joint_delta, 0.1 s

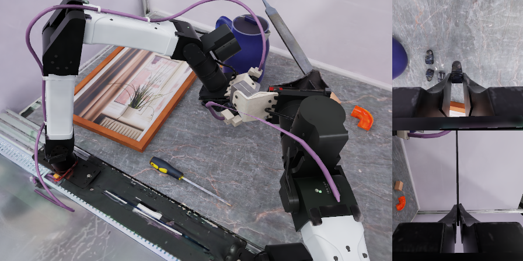R joints 34 35 38 -3 11 -90, 265 -201 345, 91 41 1, -1 -1 100, 4. L joints -42 109 86 -39 9 41, 333 1 97, 24 -43 -87, -97 -14 -19, 19. Camera -205 -227 716, 54 31 -78, 50 -87 0

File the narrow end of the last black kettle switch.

R507501499495512499496 L491544525414532529481
